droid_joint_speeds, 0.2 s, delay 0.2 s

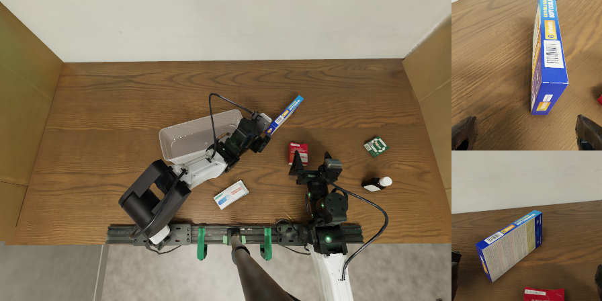R joints 5 0 1 -6 4 6, 245 -246 180, 99 0 -10, -1 -99 -11, 94. L joints -45 106 57 18 -2 -1, 365 -99 117, 64 -57 -53, -67 -75 0, 66. Camera 42 19 838, 32 1 -95, 0 -100 -1

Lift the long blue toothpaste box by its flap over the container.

[0.00, 0.00, 0.00, 0.00, 0.00, 0.00, 0.00, 0.01, 0.05, 0.06, -0.01, 0.04, 0.00, 0.31]
